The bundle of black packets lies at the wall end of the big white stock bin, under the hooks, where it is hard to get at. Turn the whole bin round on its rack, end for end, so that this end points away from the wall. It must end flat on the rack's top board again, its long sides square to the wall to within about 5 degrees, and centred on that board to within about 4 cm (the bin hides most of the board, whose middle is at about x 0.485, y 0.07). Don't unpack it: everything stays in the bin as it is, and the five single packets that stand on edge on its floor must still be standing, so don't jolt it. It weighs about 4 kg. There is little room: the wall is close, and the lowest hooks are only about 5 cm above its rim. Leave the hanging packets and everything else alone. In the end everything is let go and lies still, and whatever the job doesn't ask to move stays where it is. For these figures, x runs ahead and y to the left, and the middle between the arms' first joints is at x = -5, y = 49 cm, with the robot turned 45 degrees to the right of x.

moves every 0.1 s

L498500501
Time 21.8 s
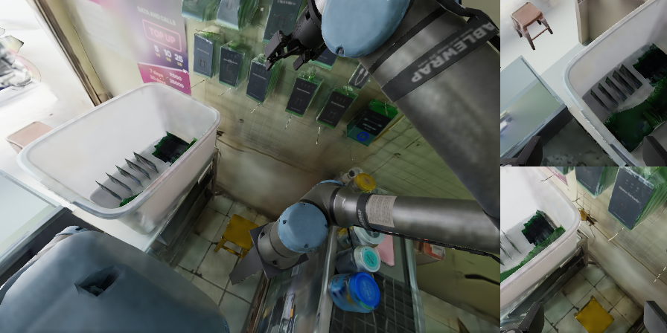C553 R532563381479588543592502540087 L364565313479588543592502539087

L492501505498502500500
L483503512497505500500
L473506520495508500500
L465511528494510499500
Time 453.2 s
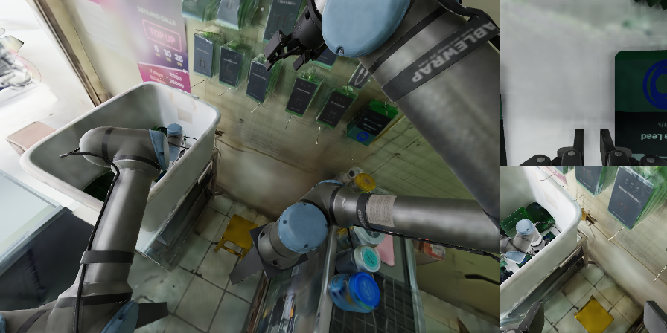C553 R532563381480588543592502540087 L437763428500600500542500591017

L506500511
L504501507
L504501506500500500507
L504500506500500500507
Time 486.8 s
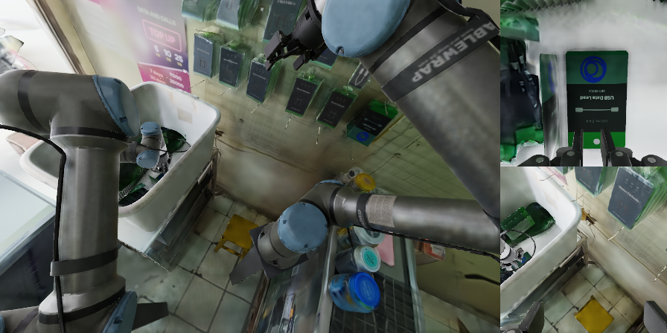C553 R532563381480588543592502540087 L424733395500600500543500590019

L506506513
L505510510
L504513509
L503515508
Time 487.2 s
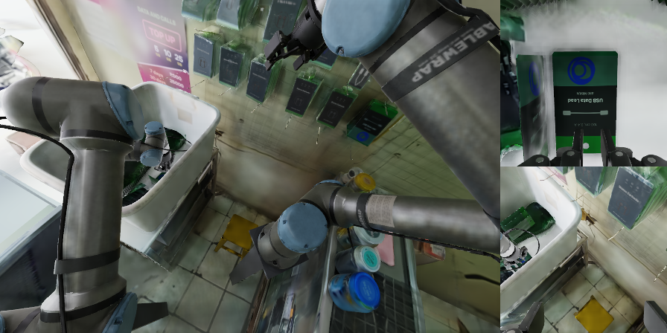C553 R532563381480588543592502540087 L426736399500600500543500590019

L504514508
L504514507
L503515505
L502517504
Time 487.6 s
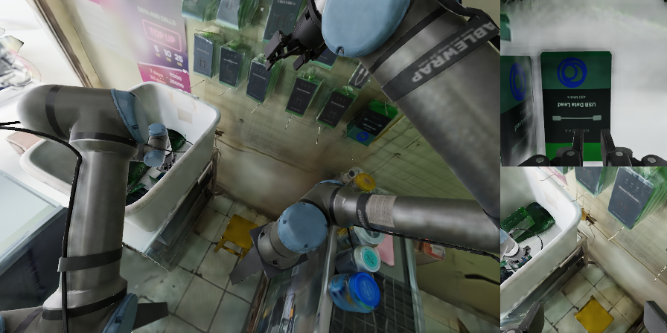C553 R532563381480588543592502540087 L427741402500600500543500590019

L501517503
L502517503
L501517502
L501516502
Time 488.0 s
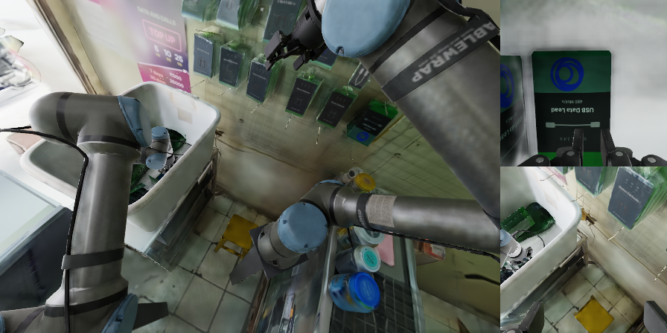C553 R532563381480588543592502540087 L427747403500600500543500590019

L501515501
L501514501
L501513500
L500512500
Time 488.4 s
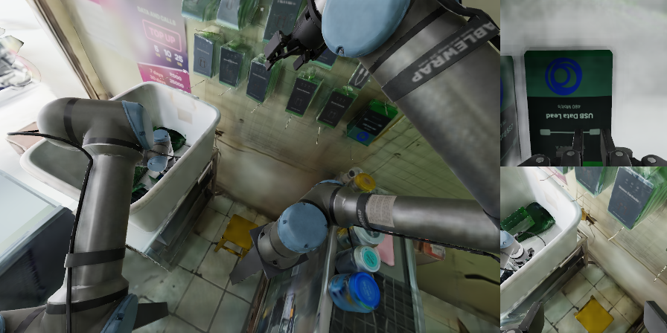C553 R532563381480588543592502540087 L428752403500600500543500590019

L500510500
L500509501
L500508501
L500508500
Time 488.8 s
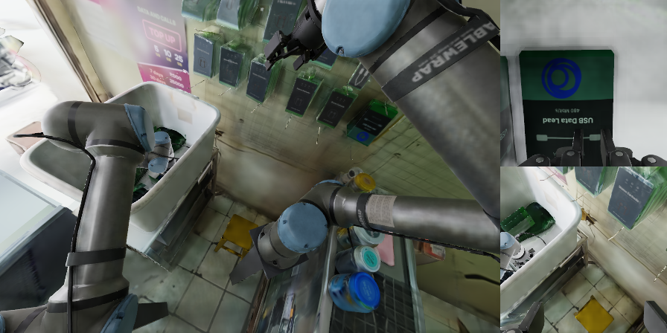C553 R532563381480588543592502540087 L428755403500600500543500590019

L500507499
L500506500
L500506500
L500506500
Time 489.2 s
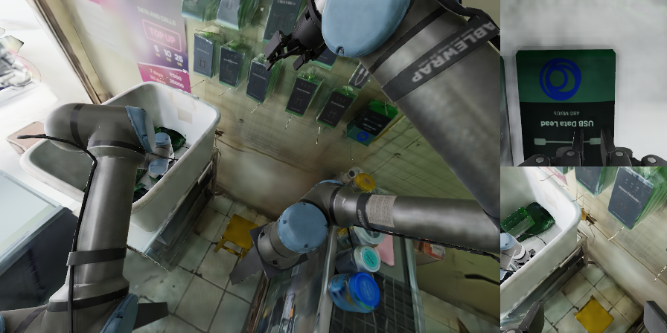C553 R532563381480588543592502540087 L428757403500600500543500590019

L500506500
L500504500
L500504500
L500504500
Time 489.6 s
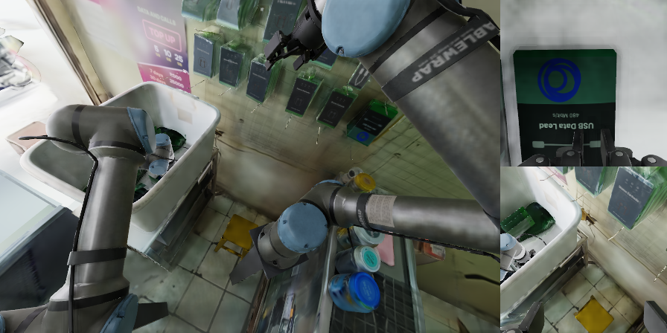C553 R532563381480588543592502540087 L428758403500600500543500590019

L500504499
L500503500
L500503500
L500504499
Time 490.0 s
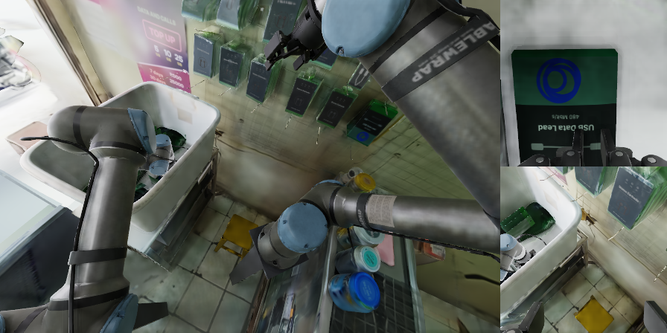C553 R532563381480588543592502540087 L428759403500600500543500590019

L500503500
L500503500
L500503500
L500504499
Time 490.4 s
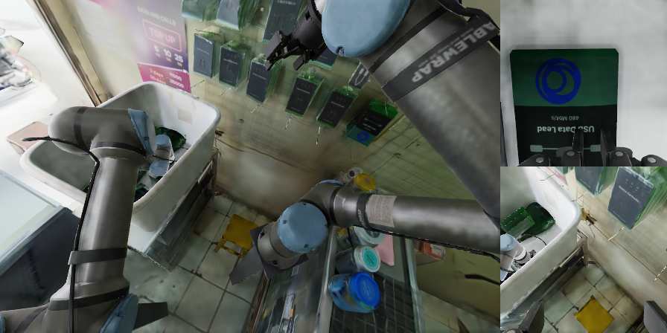C553 R532563381480588543592502540087 L428760403500600500543500590019

L500503500
L500503500
L500502500
L500503499
L500503500
L500503500
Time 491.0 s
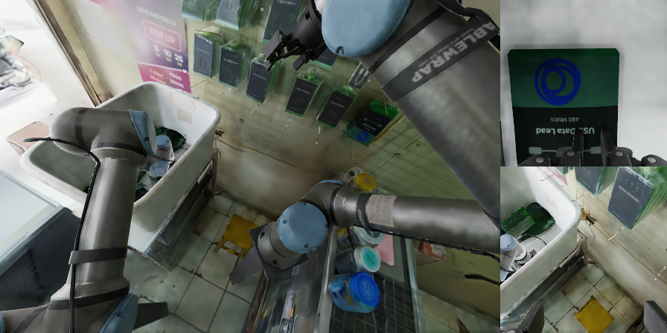C553 R532563381480588543592502540087 L428761403500600500543500590019

L500502499
L501502498
L501502498
L500502498
L500502498
L500502498
L501502498
L500502498
L500502498
L500502498
L500502498
L500502498
L501502500
L502502501
L503502504
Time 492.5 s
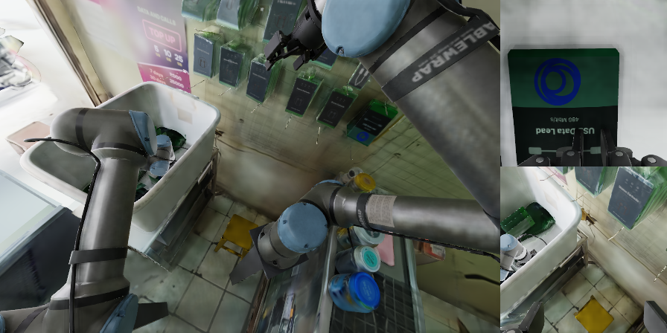C553 R532563381480588543592502540087 L428761404500600500543500590019

L504502504
L504502507
L505502508
L506502511
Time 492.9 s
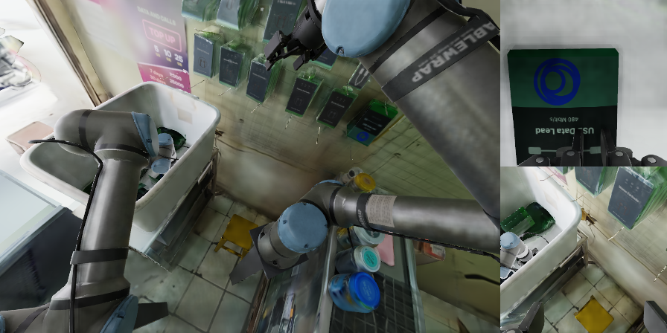C553 R532563381480588543592502540087 L429761407500600500543500590019

L507502512
L505502508
L505503508
L505503509
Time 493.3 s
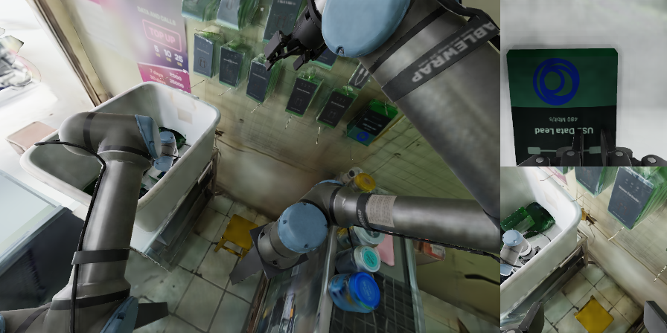C553 R532563381480588543592502540087 L431761412500600500543500590019

L505502509
L505502508
L506502510
L506502510
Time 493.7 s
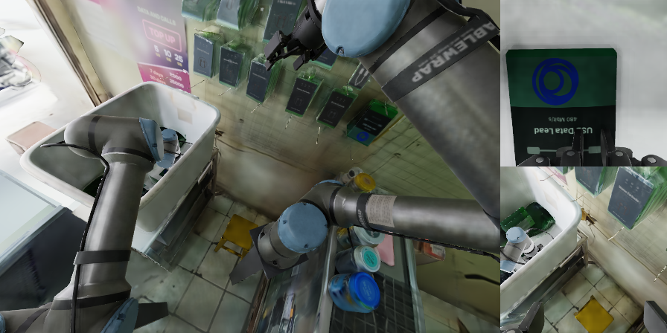C553 R532563381480588543592502540087 L433761416500600500543500590019

L505503509
L505503510
L505503510
L506503509
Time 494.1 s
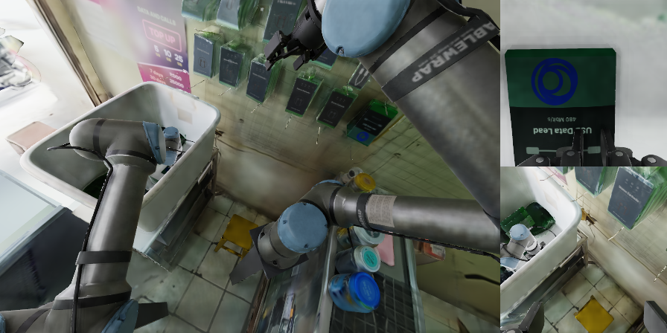C553 R532563381480588543592502540087 L434761420500600500543500590019

L506502510
L506502509
L505503509
L506503510
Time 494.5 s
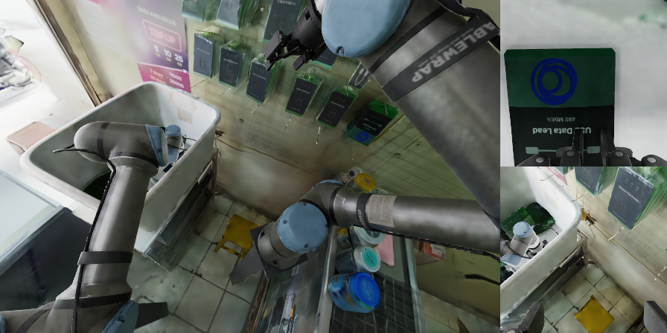C553 R532563381480588543592502540087 L436761424500600500543500590019

L506503510
L506503509
L506503510
L505502509
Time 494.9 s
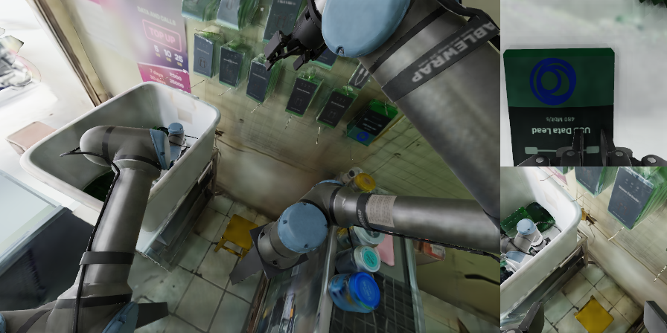C553 R532563381480588543592502540087 L438761429500600500543500590019

L505503509
L505503510
L506503510
L505503508
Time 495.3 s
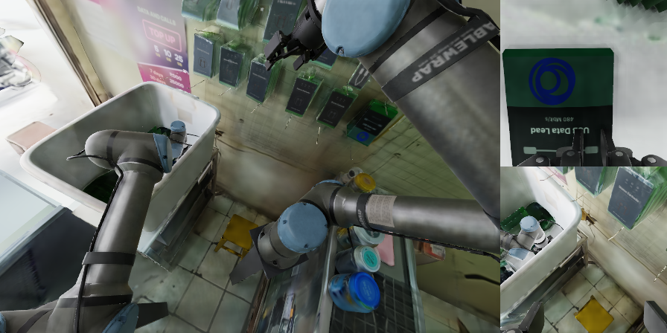C553 R532563381480588543592502540087 L440761433500600500543500590019

L505503507
L505503508
L504503504
L503502504
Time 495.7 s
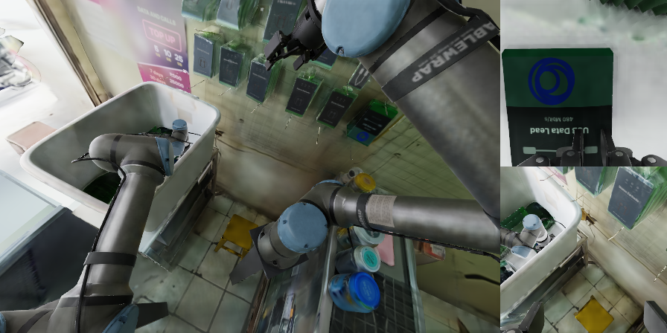C553 R532563381480588543592502540087 L441761436500600500543500590019

L503502504
L504503505
L503503505
L503503503
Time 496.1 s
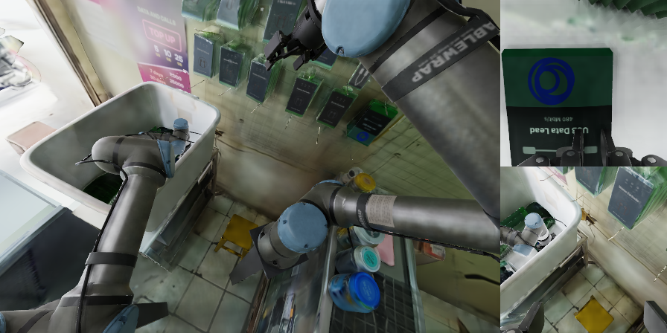C553 R532563381480588543592502540087 L442761438500600500543500590019

L502503502
L502503502
L502503502
L503503502
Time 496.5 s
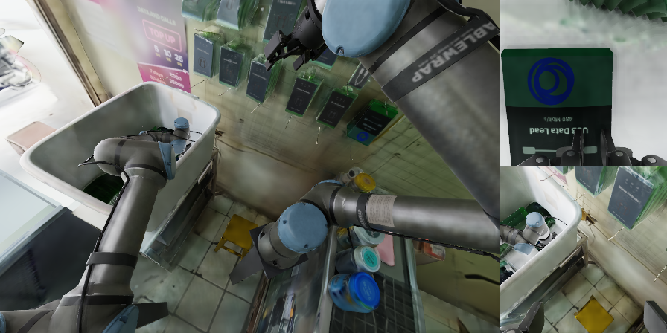C553 R532563381480588543592502540087 L443761440500600500543500590019

L503503501
L502503501
L501503500
L501502501
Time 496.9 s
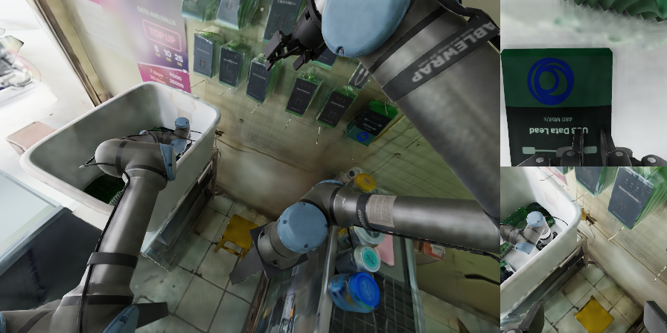C553 R532563381480588543592502540087 L443761441500600500543500590019

L502502501
L502503501
L502503500
L502503500
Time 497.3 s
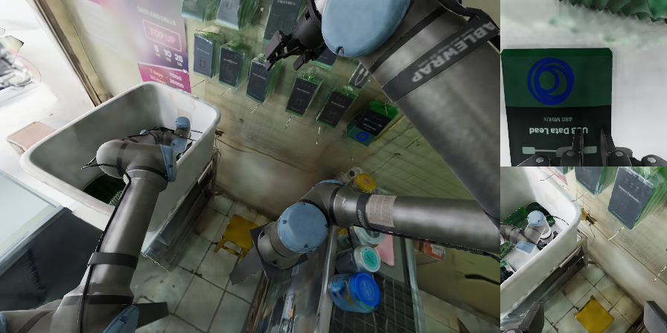C553 R532563381480588543592502540087 L444761442500600500543500590019

L502503500
L502502501
L501502500
L501503500
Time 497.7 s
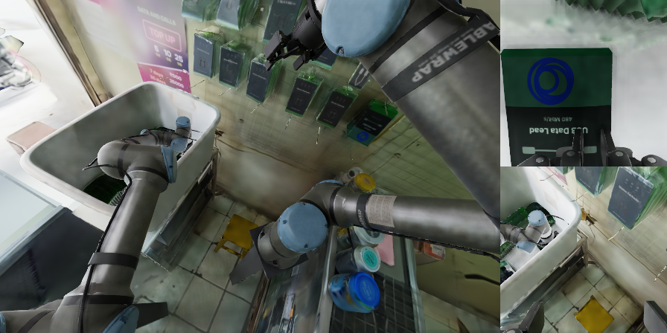C553 R532563381480588543592502540087 L444761442500600500543500590019

L501503500
L501503501
L501503499
L501503499
